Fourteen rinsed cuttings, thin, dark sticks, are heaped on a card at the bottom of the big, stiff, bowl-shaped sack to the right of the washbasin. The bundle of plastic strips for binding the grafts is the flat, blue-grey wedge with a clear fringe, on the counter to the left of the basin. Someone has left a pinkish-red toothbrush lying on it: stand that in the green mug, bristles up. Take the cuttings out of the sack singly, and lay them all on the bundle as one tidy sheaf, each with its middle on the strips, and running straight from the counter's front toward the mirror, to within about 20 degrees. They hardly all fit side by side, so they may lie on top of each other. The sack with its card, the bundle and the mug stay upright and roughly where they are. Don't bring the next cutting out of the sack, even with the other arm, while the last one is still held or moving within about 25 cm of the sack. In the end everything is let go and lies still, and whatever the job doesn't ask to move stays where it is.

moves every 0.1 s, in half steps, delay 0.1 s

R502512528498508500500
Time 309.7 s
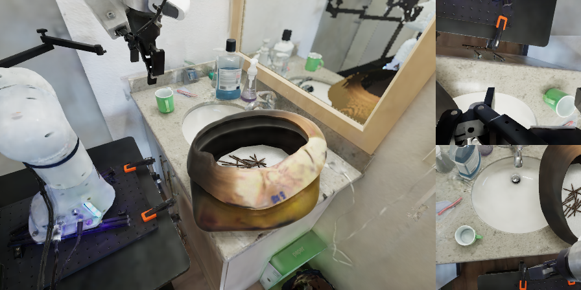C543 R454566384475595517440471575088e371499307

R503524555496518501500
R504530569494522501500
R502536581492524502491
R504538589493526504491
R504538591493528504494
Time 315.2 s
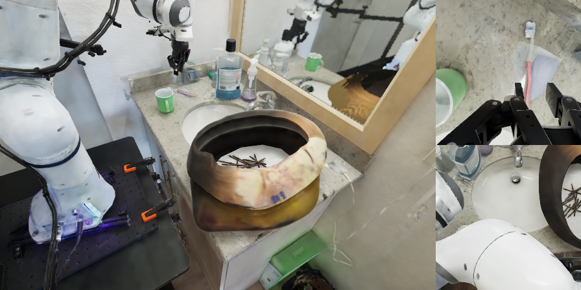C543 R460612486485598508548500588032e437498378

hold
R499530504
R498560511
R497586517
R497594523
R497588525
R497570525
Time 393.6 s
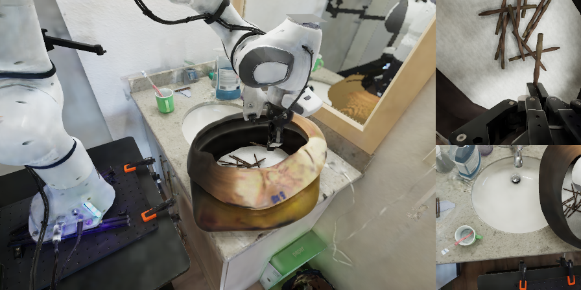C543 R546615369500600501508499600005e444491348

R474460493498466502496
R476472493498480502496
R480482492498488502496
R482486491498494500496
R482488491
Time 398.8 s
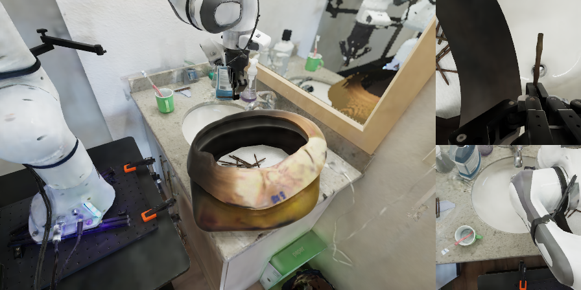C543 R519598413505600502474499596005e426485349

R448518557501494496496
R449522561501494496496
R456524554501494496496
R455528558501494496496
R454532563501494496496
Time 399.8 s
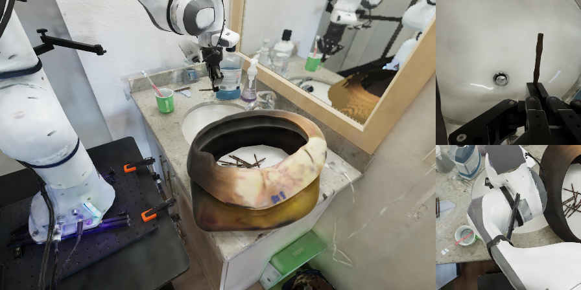C543 R502606439509599504465499594005e427486356

R467526560502496498496
R468526566501494496496
R462528575501494496496
R466524564
R467526566500494498496
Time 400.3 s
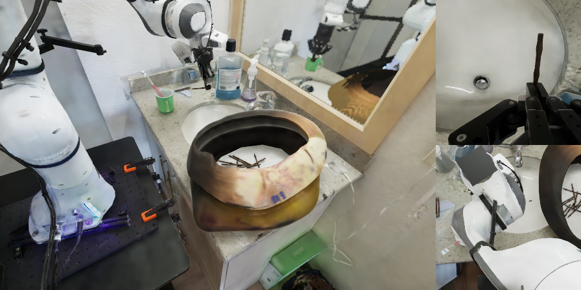C543 R494611451511599505462499593005e429488361

R467528568502494498496
R463530577502494498496
R470526563
R468528566500494498496
R467528570502494498496
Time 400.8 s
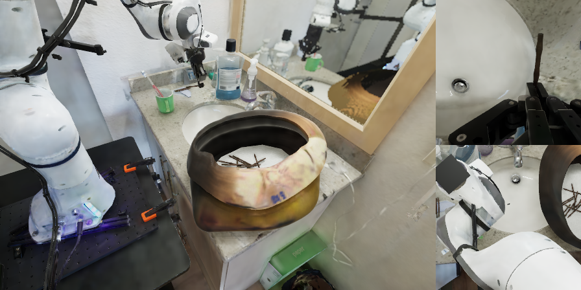C543 R487615463512599506459499591005e432491368

R463530579502492498496
R468526566502494498496
R467526568500494498496
R467528570501494496496
R463530579501494496496
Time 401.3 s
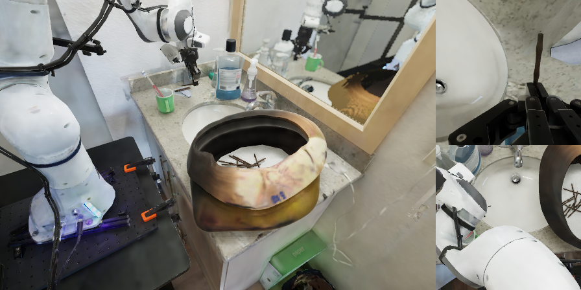C543 R480620475513599507455499589005e434495375

R468526566
R469530568500494498496
R473530567500494498496
R472530565500494498496
R478526553
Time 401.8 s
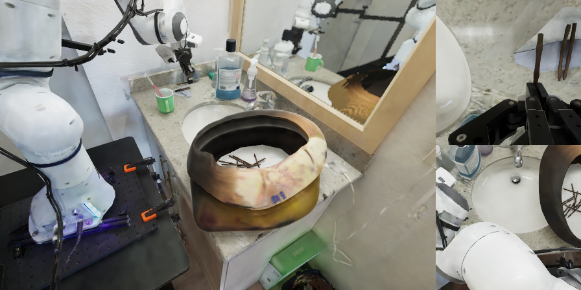C543 R473624488514599509452499588005e435501383

R487532537
R495536524
R501536514
R502534510
R502528510
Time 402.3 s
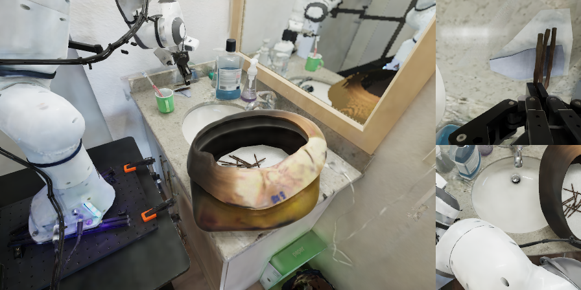C543 R469630494513599509451499587005e436506389

R502522510
R502520510
R502518510
R502520508501498496496
R503516505
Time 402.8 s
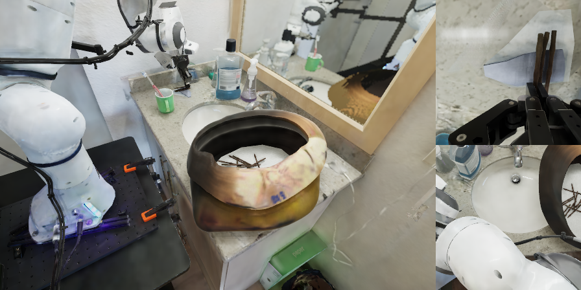C543 R469634495513599508451499587005e437508392

R503510504
R505504503
R505500503
R504500501
hold
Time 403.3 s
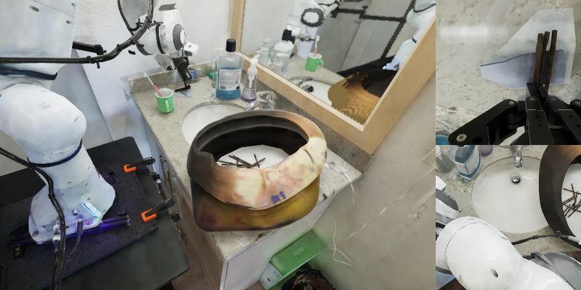C543 R469636496514599509451499587005e436509393

hold
hold
hold
R500500498500500500514
R500500498500500500512
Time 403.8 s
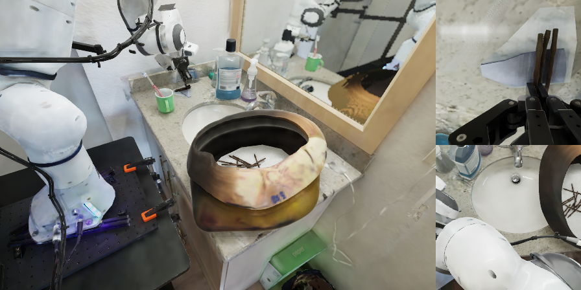C543 R469636496515598509450500587006e436509393

R498500498500500500510
hold
hold
hold
hold
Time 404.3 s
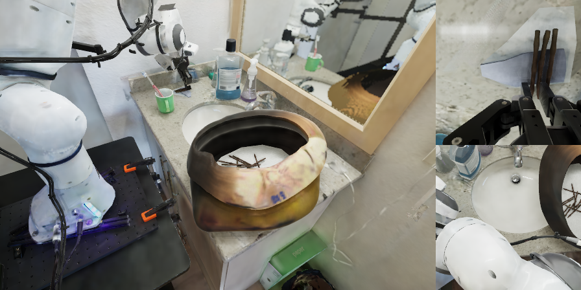C543 R469636496515598509450500587016e436508392

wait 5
R504468489
R510436480
R521424455498504502500
R532422428496506503500
R531434410495506505500
R528446398495504507500
R526454395494504509500
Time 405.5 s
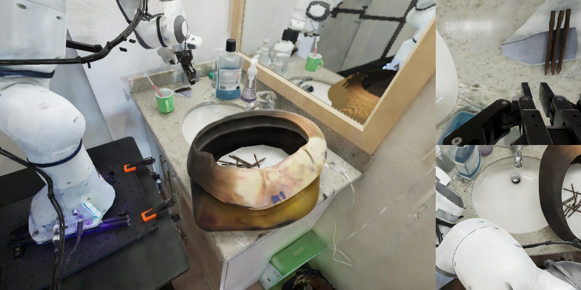C543 R476626491517598509454500589017e435503387

R525456393494504511500
R517462411496502509500
R517462411496502509500
R516462409498502509500
R519458404498502509500
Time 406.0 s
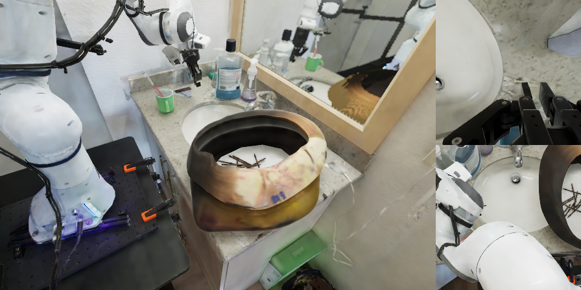C543 R483621476516599507458500591017e434497377

R516462417498502509500
R518460417498502509500
R519460412498502509500
R524458405498504509500
R516464419498502509500
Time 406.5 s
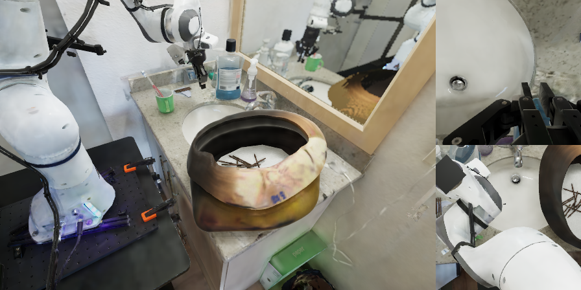C543 R490616463514599506462500593017e432492369

R516462417498502509500
R515460415498502509500
R520458408498502509500
R515462422498502509500
R516462419500502508500
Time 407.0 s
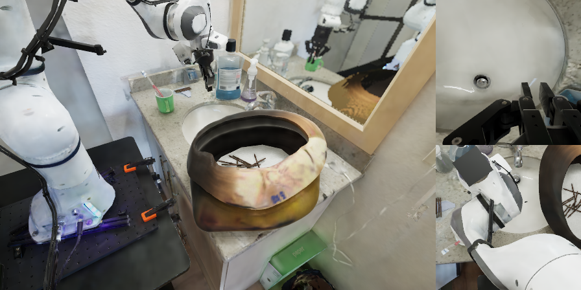C543 R497612450513599504467500594017e430489362

R516462417500502508500
R520460410500502510500
R513464424500500510500
R513464424500502510500
R513462424500502508500
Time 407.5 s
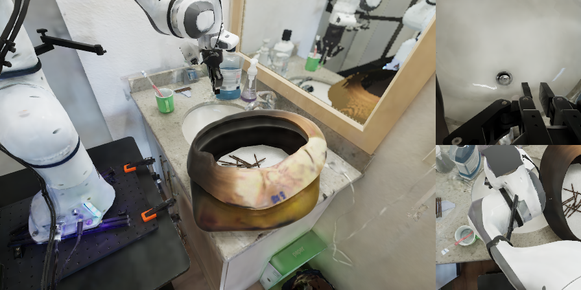C543 R505607436511599503471500596017e427486356

R513464426500502508500
R518464419500502510500
R520464416502502510500
R515468425502500510500
R515468423502502510500
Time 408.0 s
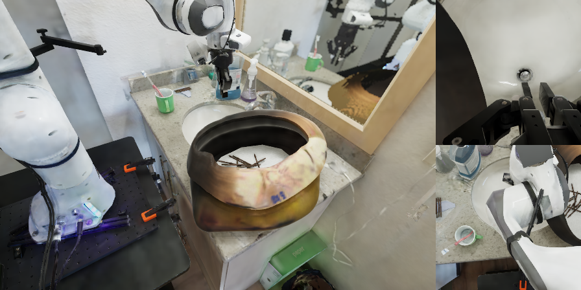C543 R512602422509600501475501597017e425485351

R517470423502502510500
R513472432502502510500
R516474427504502509500
R517474425504502509500
R515476432504500509500
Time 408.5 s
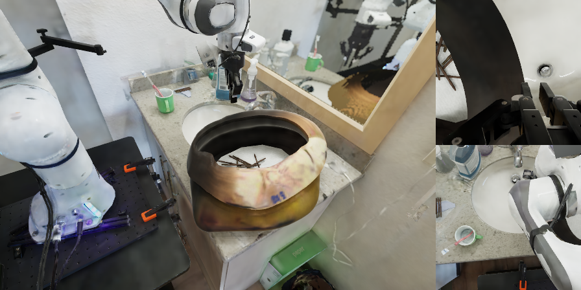C543 R519599408508600500480502598017e424484347

R518478429504500509500
R520478429504502509500
R518480437504500509500
R521480434504502509500
R527480433504502509500
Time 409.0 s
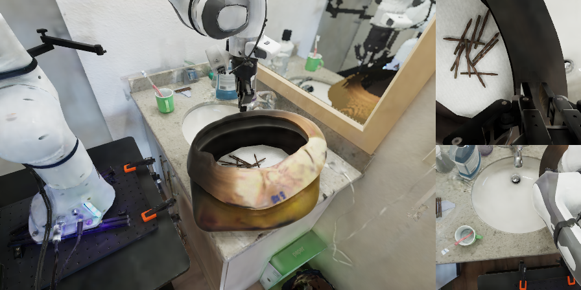C543 R525598394506600499484502599017e423484344

R525480442504502509500
R530488439506500509500
R532496436506500509500
R530502445504500509500
R534518444504500509500
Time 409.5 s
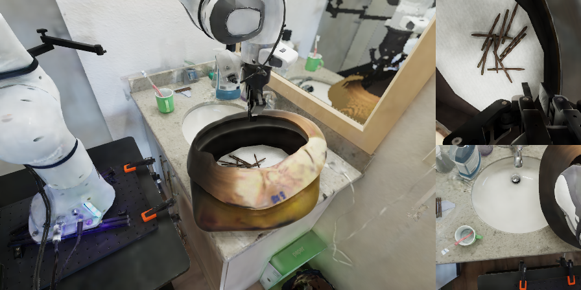C543 R531597379504600498489502599017e425484342

R533528452504500509500
R532534459504498509500
R528526476506498507500
R526526487507496505500
R523524493507496503500
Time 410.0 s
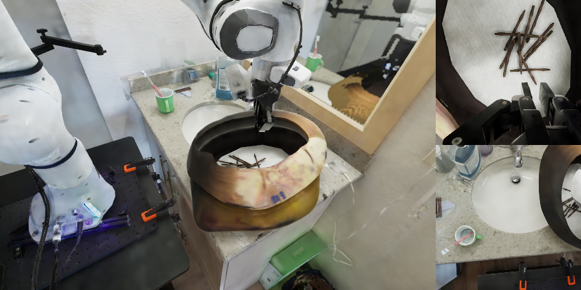C543 R535602369501600497491503600017e429485343

R522524496507496503500
R520522496507496503500
R520520496507496503500
R518516498506496501500
R518514498506496501500
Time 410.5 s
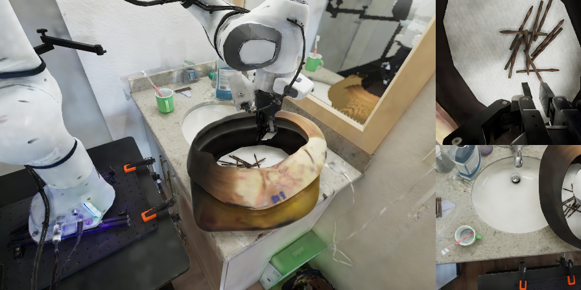C543 R537607366500600497492503600017e433486344

R516512501507496503500
R516514499507496503500
R515508501507494503500
R513504503506494501500
R514500507508496500500
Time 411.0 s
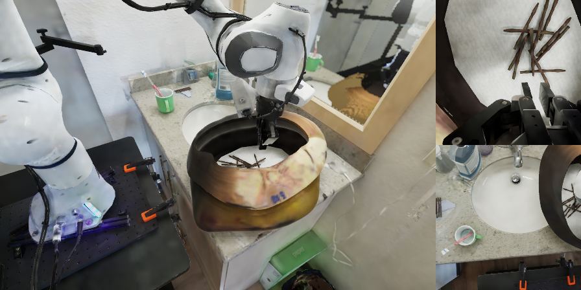C543 R538610364500600497492503600017e435487345

R512498508508496500500
R510496508506496501500
R509498506507496503500
R509498506504496501500
R507498505
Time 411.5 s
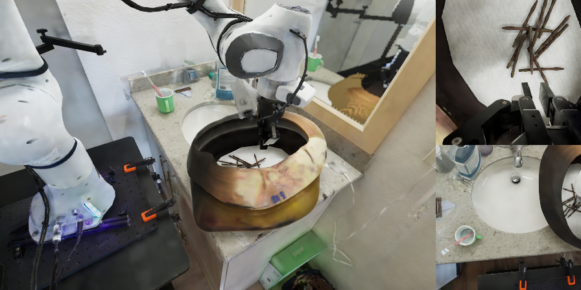C543 R539610365500600499491501600017e435487345

R503500504
R499500504
R496500503
R496498503
R496498501
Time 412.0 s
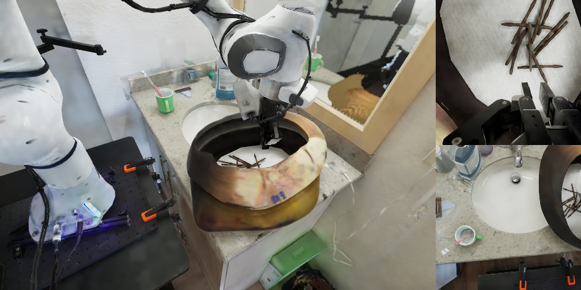C543 R540610365500600500490500599017e436487345

R496498501
R496498499
hold
hold
hold
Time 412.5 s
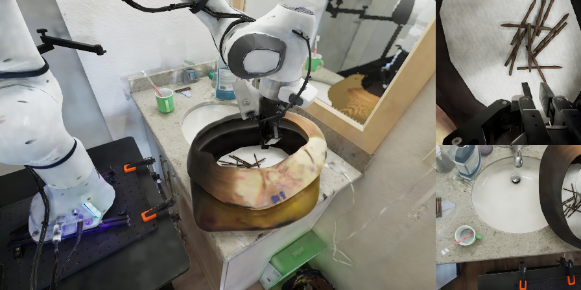C543 R539610366500600500490500599017e436487345

hold
R503524495500512492500
R510550490501524484500
R513576485499536476506
R511596482498542472506
R512598479497534476505
R514590477496526480500
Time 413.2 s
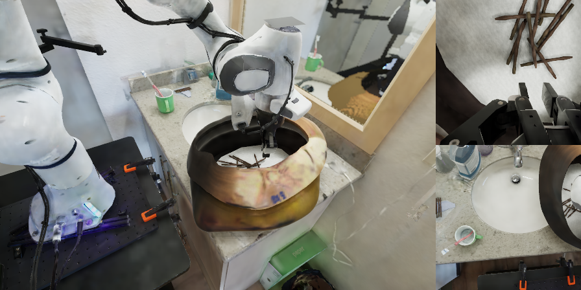C543 R542619364510600500506500600023e439488346

R514566479497518486500
R516554480498510490500
R517542484496506493500
R515536485499504494500
R514528489499504494500
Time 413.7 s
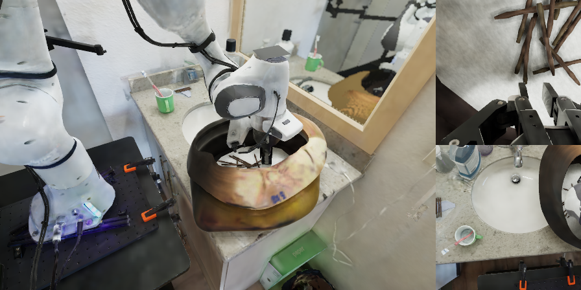C543 R544631361514599498514500599023e446492349

R515526493499502494500
R514524497
R512524500
R512520500
R512518500
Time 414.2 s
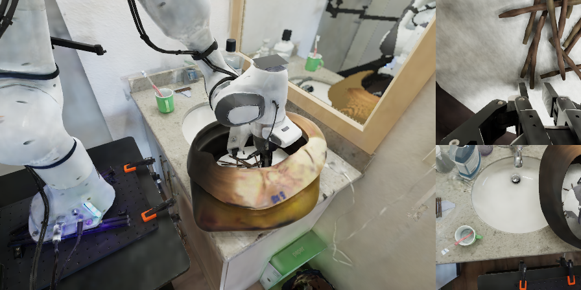C543 R544635360515599497515501599023e449494350

R510516500
R511514502
R511514502
R509512502
R509510502
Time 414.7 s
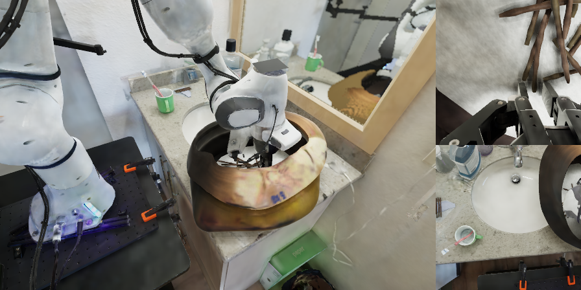C543 R545637360515599497515501599023e451495350

R509508502
R509506502
R509504502
R509504502
R505504503
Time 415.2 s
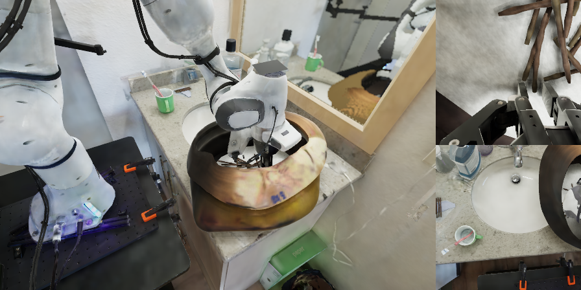C543 R545637360516599497516501599023e451495351

R502504502
hold
hold
R498504500
R498504500
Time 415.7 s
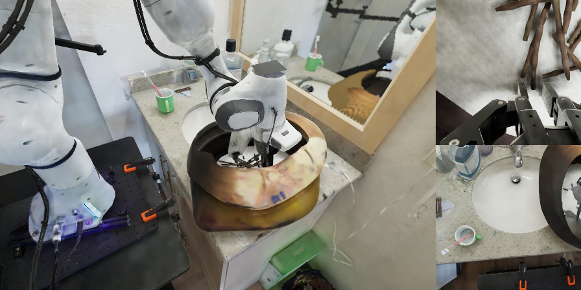C543 R546638360517598497516500599023e452495351

R498504500
R498504500
R498502500500500500478
R498502500500500500478
R496504499500500502481
R496504499500500502491
R494504501
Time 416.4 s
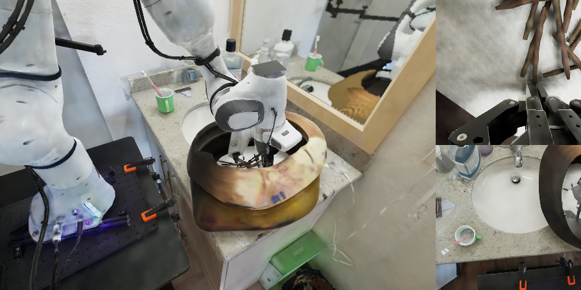C543 R547638360518598498516500599004e452495351

R494504501
R496504501
R496504501
R496504501
R496504501
R496504501
R490484502
R486464503
R481448508
R474430511
R469406517499494506497
R462388516500488508497
